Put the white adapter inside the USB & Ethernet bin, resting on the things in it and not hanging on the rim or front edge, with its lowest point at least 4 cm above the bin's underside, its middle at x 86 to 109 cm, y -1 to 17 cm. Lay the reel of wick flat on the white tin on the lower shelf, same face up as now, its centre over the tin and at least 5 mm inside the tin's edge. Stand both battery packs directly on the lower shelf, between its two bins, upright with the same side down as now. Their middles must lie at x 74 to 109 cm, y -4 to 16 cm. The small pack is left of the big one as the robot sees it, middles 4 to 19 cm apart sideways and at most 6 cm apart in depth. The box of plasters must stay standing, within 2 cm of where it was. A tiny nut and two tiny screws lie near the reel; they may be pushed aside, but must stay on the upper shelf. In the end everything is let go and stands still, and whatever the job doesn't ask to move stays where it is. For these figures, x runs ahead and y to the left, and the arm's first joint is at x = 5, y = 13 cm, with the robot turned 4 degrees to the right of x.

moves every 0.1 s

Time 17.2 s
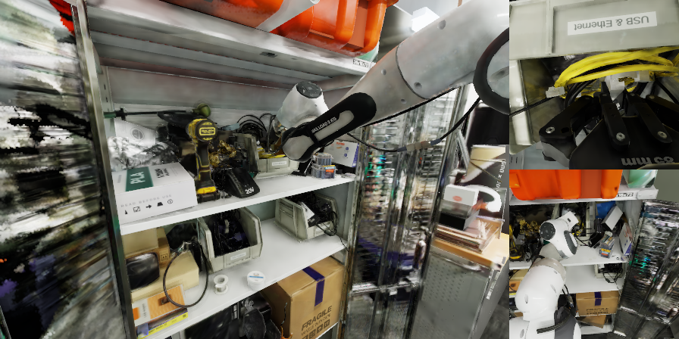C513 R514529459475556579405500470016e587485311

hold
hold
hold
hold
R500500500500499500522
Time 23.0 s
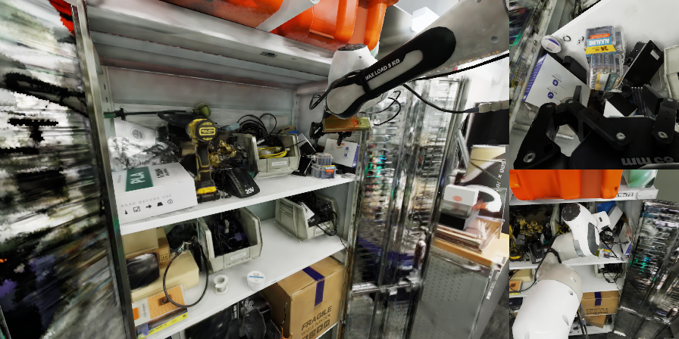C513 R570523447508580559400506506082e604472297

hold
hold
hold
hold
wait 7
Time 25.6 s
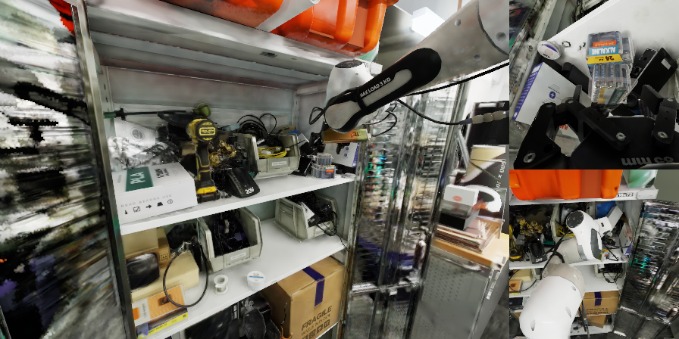C513 R571532451509580559400507506082e603473300

R501510517
R500509517
R500509518
R500507517
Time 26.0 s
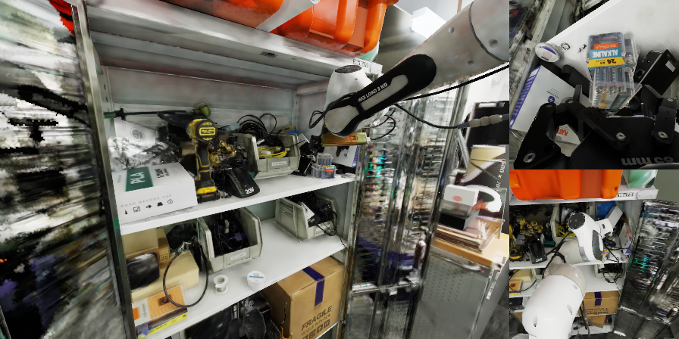C513 R572535452509580559400507506082e602474302

R500507517
R500507517
R499505516
R499504515
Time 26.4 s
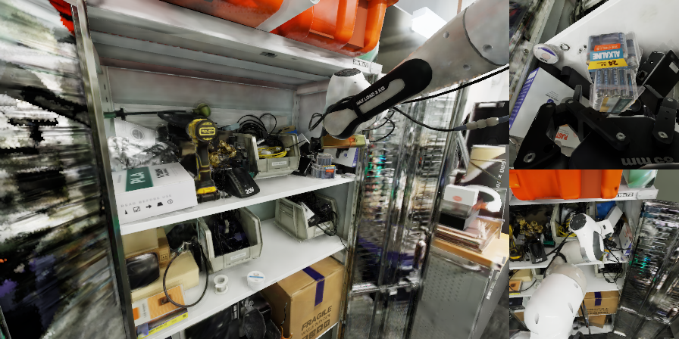C513 R572537454509580559400506506082e601475303

R499502514
R499501513
R499501513
R499501512
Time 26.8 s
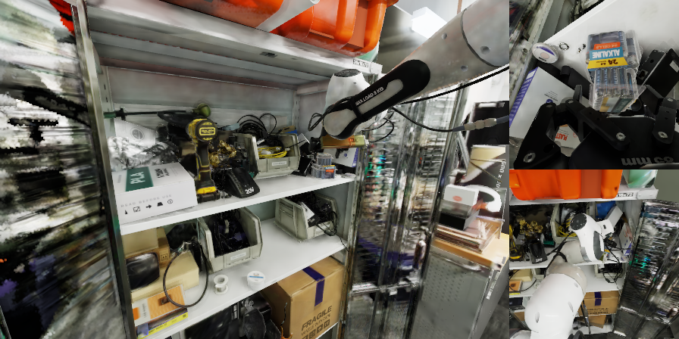C513 R572537455509580559400506507082e601476304

R499502511
R499502508
R498501504
R498500501
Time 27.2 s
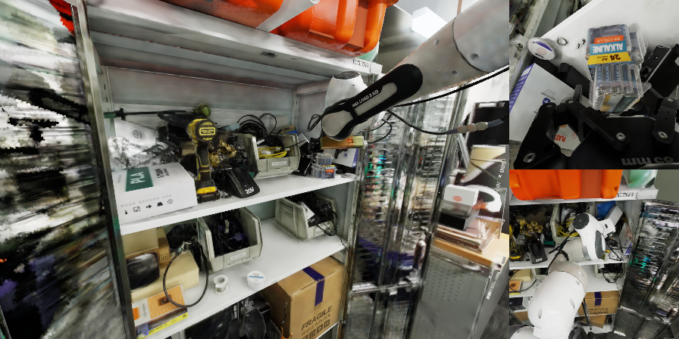C513 R572537457508580560400505506082e600477306

R498499499
R499499498
R500499498
R501500498
R501500498
R501500498
R501500497
R501500497
R500500497
R500500497
R501500497
R501500497
R501500497
R501500497
R501500498
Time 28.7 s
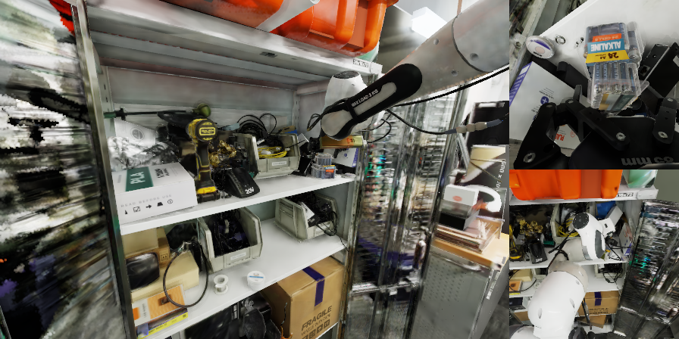C513 R572537457508580560400505506082e600477306

R501501498
hold
hold
hold
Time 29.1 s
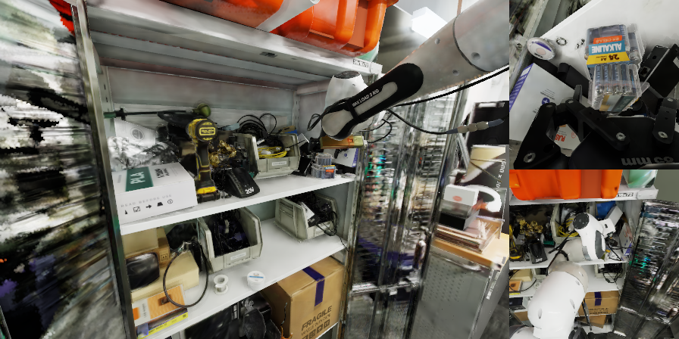C513 R572537457507580560400505506082e601477305

hold
hold
R499500500500500500460
R500500500500500500460
R500500500500500500460
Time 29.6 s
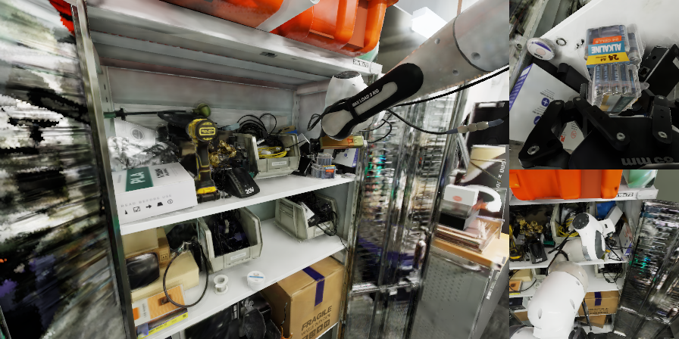C513 R572537457507580560400505506064e601477305

R500500500500500500460
R500500500500500500460
R500500500500500500460
R500500500500500500460
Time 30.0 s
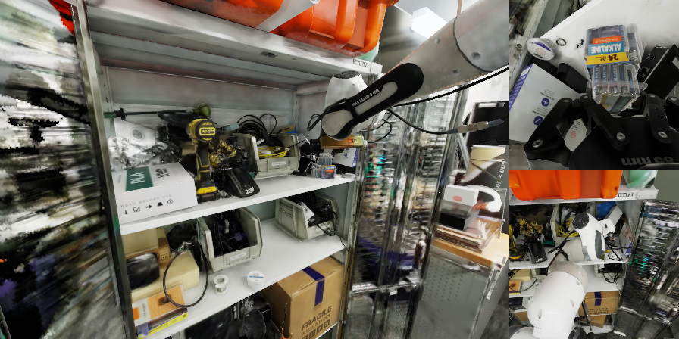C513 R572537457507580560400505506055e601477305

R500500500500500500460
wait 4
R500497499
R501494498
R501488496
R501483494
R500481495
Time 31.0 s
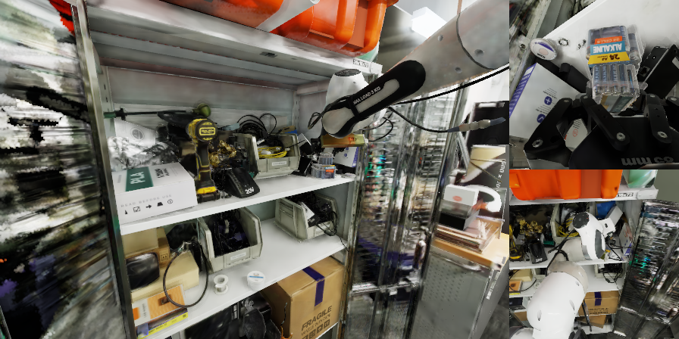C513 R572536456508580559400505506055e601476305

R500481495
R499486497
R499490499
R498494500
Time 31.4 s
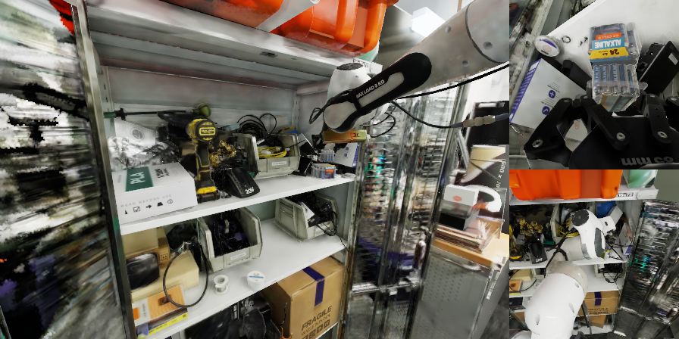C513 R572533455507580559400505506055e602475303

R498495501
R498495501
R498495501
R499495501
R499495501
R499496501
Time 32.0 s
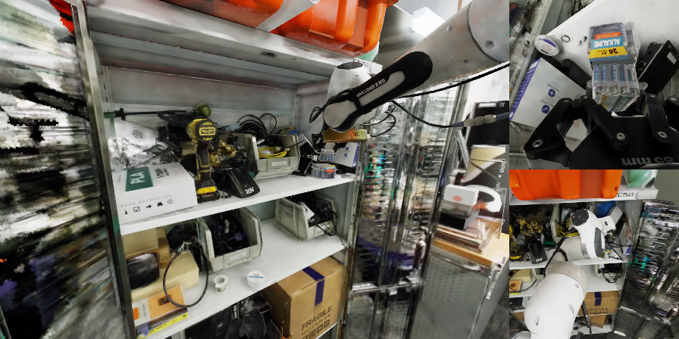C513 R572532454507580559400505505055e602475303

R499498502
R500499502
R501500502
R501500502
R501500502
R501500502
R501500502
R501500502
R501500502
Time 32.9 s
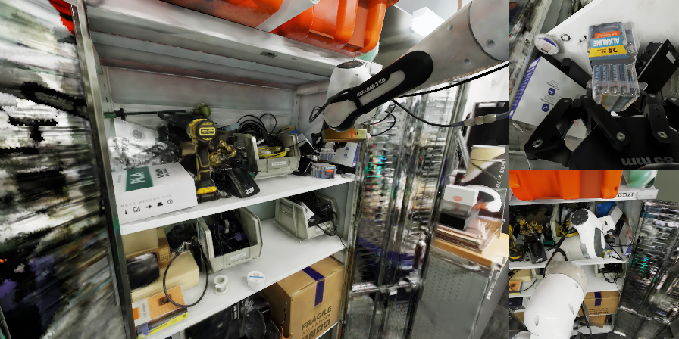C513 R572531454507580559400505505055e602475303

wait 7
R504497492
R509493482
R514490468
R518488455
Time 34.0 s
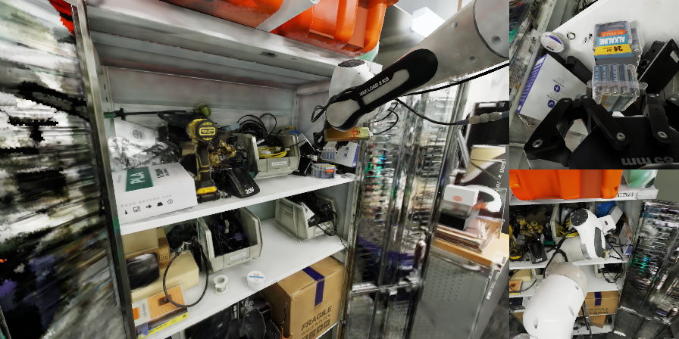C513 R574530453509579560400507505055e603474300

R518488448
R517492442499498503490
R516496438499497503490
R515499435499496503490
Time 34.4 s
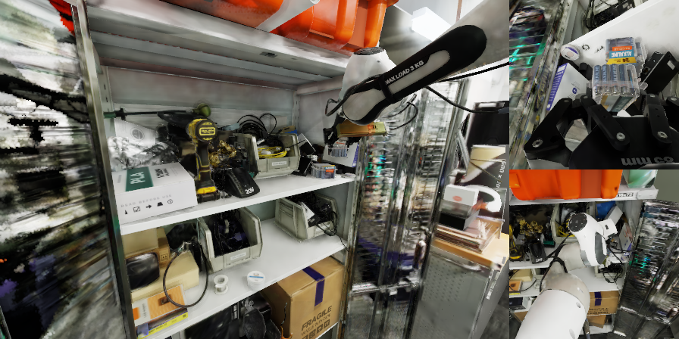C513 R579526443509579560400507505055e609469291

R510502447499497503490
R507505446499496503490
R505508445500496502490
R505511440500496502490
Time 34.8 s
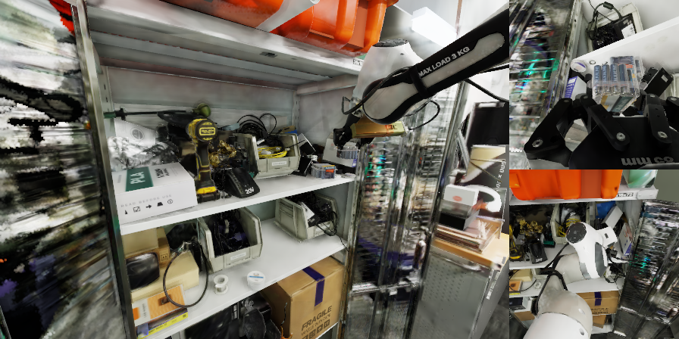C513 R583527430507580560400507501055e617466280

R503509450500497502490
R497517454500498503490
R492526458500498503490
R488535460
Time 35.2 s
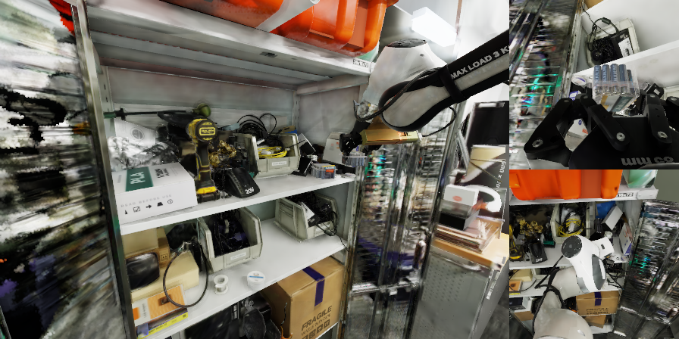C513 R583532419505580559400506499055e622465272

R490529468
R489530474
R488532479501501501490
R486538481
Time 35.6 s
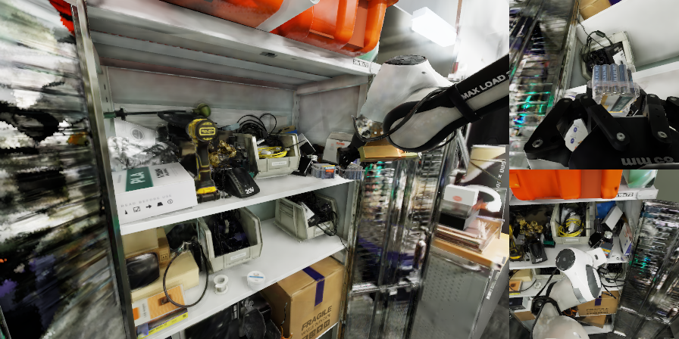C513 R579542414504581559400506498055e622465271

R489531485
R488534487501502501490
R487536489501503501490
R485541489501503501490
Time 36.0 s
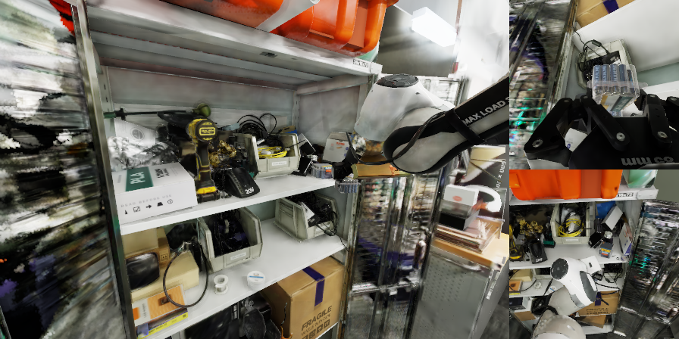C513 R575552411505580560400506500055e620465273

R488534490
R487535490
R487536490
R485540489501502502490
